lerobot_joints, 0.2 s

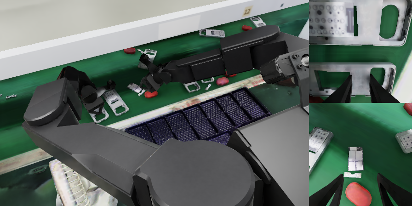R joints -69 8 104 -66 -89 -27 20, 586 56 63, 58 39 -71, 57 -82 1, 56. L joints 67 -30 -82 39 39 -61 -39, 550 280 26, 5 -12 -99, -98 -21 -3, 26. Camera -59 288 747, 59 -25 -77, -39 -92 0
{"right_j1.pos": -69.4, "right_j2.pos": 8.4, "right_j3.pos": 104.3, "right_j4.pos": -66.4, "right_j5.pos": -88.7, "right_j6.pos": -26.7, "right_j7.pos": 19.6, "right_grip.pos": 56, "left_j1.pos": 66.5, "left_j2.pos": -29.9, "left_j3.pos": -81.9, "left_j4.pos": 39.4, "left_j5.pos": 39.4, "left_j6.pos": -61.2, "left_j7.pos": -38.8, "left_grip.pos": 26}

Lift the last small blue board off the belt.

{"right_j1.pos": -68.6, "right_j2.pos": 7.1, "right_j3.pos": 104.8, "right_j4.pos": -63.9, "right_j5.pos": -88.4, "right_j6.pos": -25.4, "right_j7.pos": 19.3, "right_grip.pos": 58, "left_j1.pos": 66.4, "left_j2.pos": -28.9, "left_j3.pos": -82.3, "left_j4.pos": 38.4, "left_j5.pos": 38.3, "left_j6.pos": -61.4, "left_j7.pos": -38.0, "left_grip.pos": 21}
